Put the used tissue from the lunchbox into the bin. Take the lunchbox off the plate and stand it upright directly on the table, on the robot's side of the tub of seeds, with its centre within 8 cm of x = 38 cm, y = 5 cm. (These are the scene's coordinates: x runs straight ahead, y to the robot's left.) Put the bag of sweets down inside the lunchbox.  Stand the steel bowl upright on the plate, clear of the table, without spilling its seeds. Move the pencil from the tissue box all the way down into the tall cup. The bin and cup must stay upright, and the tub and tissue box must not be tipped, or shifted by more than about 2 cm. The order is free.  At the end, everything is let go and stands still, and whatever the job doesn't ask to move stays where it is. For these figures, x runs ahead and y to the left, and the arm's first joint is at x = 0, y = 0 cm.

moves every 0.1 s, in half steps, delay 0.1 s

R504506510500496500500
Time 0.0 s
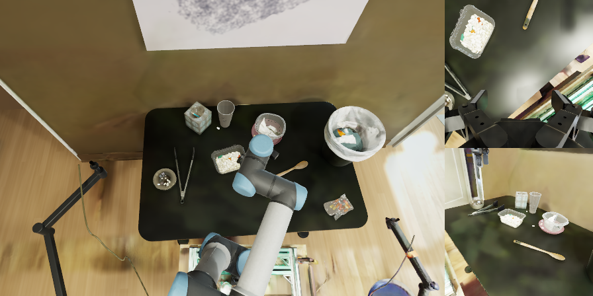C564 R537778349500600503575502434085

R509512519500494500500
R518526545500484500500
R525538566498476501500
R537556595497464500500
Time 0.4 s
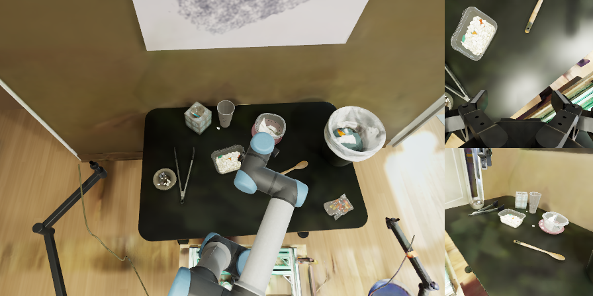C564 R540781354500600503579502439085

R543564611497460500500
R548572622497456500500
R548572622498456501500
R548572622498454501500
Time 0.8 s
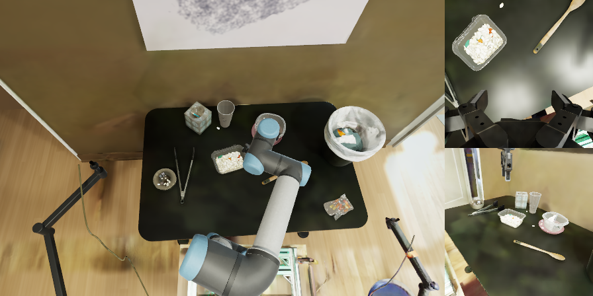C564 R548792374499600502592501460085

R548572622498454501500
R547572624497454500500
R547572624497454500500
R547572624498454501500
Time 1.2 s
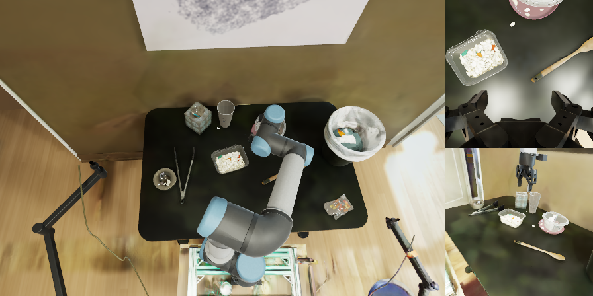C564 R558807400499600501600501491085

R548574622498456501500
R548574622498456501500
R548574622498456501500
R548572622498454501500
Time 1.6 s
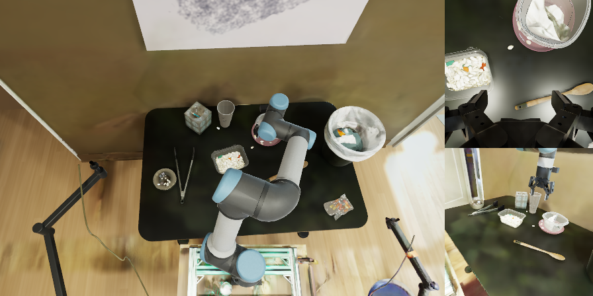C564 R566818419498600500599502516085

R547574621498454501500
R543570614498458501500
R541566605498460501500
R529550576498472501500
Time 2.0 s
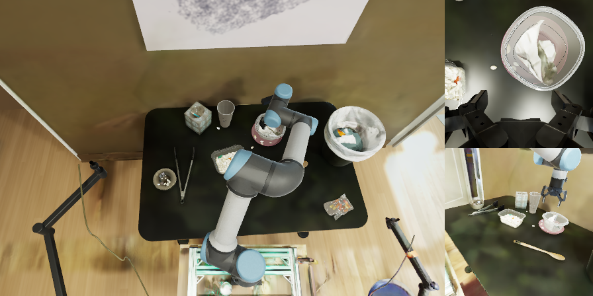C564 R575830441498600499591502542085

R519536552498480501500
R507522526498490501500
R506516519498492501500
R500512506
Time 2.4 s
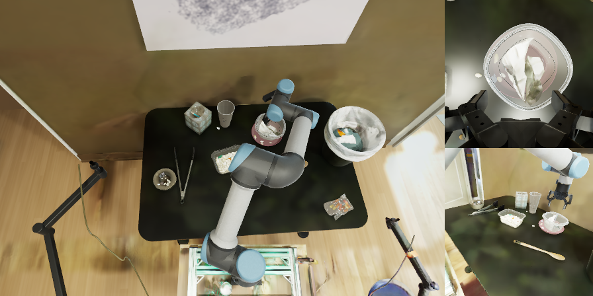C564 R578835451498600499585503553085

R498508501
R497506497
R497506497
R497506497
R497506497
R497504497
R499504498
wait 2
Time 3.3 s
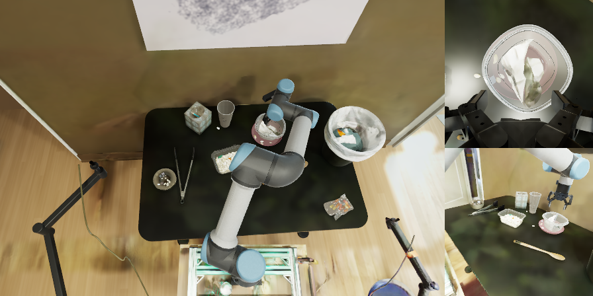C564 R579836451497600498584503554085

hold
hold
R499516498500498500475
R499532498500498500475
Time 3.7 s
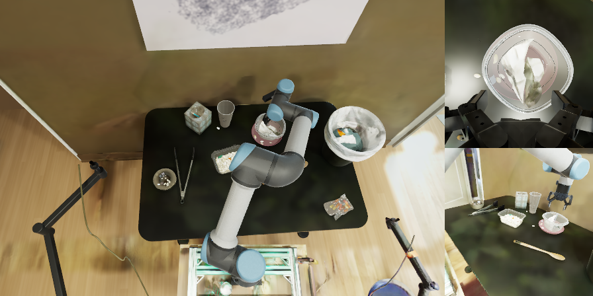C564 R579837451497600498584503554085

R499564498500498500475
R500582500500498500490
R500596500
R500594500500496500500
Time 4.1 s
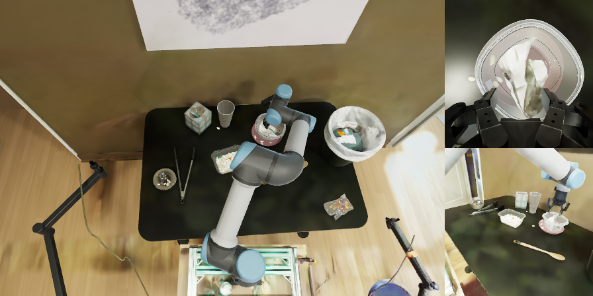C564 R578848451497600498584503555060

R500576500
R499558498
R497540500
R499534498
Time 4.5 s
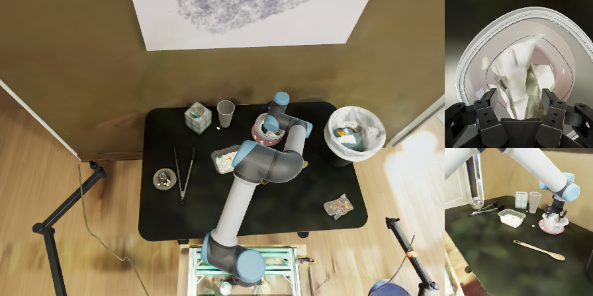C564 R578861451497600498583504556060

R500522503500498500484
R501512502500496500484
R502506506500476500478
R504502510500458500492
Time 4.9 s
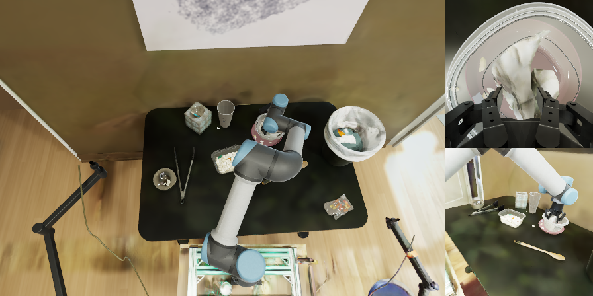C564 R578864451497600498581504558045

R505502512500442500488
R506500513500442500493
R505500512500444500488
R503500513500448500493
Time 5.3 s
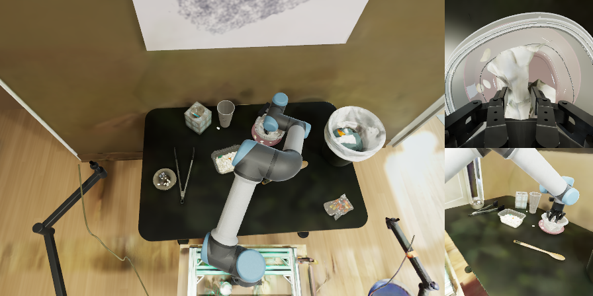C564 R579865453497600497558504582032

R503500513502460499482
R506500513502470499487
R505498509502486499474
R502498506500494500484
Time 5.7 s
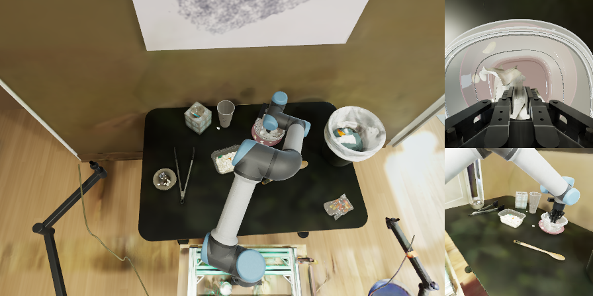C564 R579865455498600496537504593015

R503498503500500500486
R503498503500500500494
R503498503
R503498503
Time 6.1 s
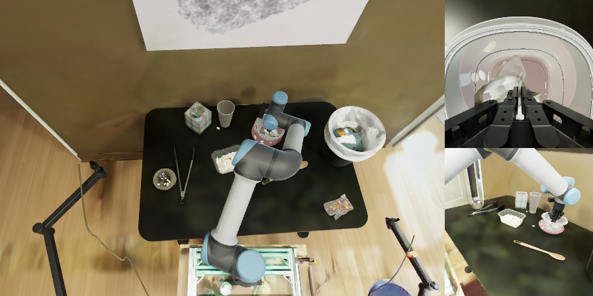C564 R579865455498600496535504593004

hold
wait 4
R500480500
R500462500
R500422500
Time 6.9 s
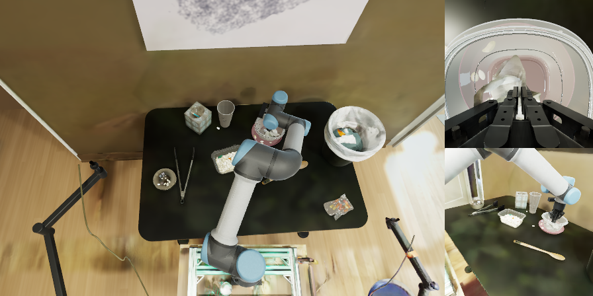C564 R579863455498600496535504593004

R501396502
R501382502
R503386503
R501412502
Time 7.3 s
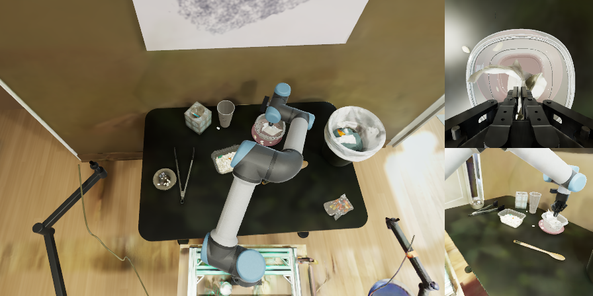C564 R579846455498600496535505593004

R501434502
R501468502
R501480502
R501490502
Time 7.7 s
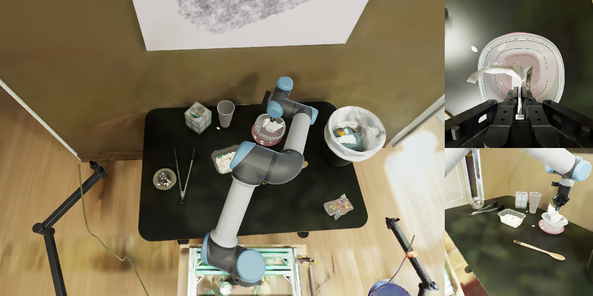C564 R579839455498600496535505593004

R501490502
R501492502
R501492502
R500494500
